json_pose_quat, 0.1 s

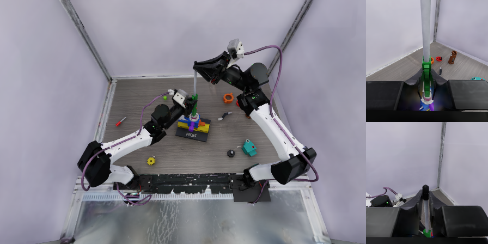R 318 -32 508, 37 87 32, 92 -39 1, 14. L 317 -21 302, 71 -70 9, -70 -71 0, 16. Camera -164 11 956, 49 2 -87, -1 -100 -3
{"right": {"position": [0.318, -0.032, 0.508], "rotation": [0.447, -0.486, -0.325, -0.678], "gripper": 0.014}, "left": {"position": [0.317, -0.021, 0.302], "rotation": [0.280, 0.625, -0.254, 0.683], "gripper": 0.016}}

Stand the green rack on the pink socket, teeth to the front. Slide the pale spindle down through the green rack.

{"right": {"position": [0.317, -0.034, 0.514], "rotation": [0.442, -0.477, -0.325, -0.687], "gripper": 0.000}, "left": {"position": [0.316, -0.022, 0.301], "rotation": [0.281, 0.628, -0.256, 0.679], "gripper": 0.000}}
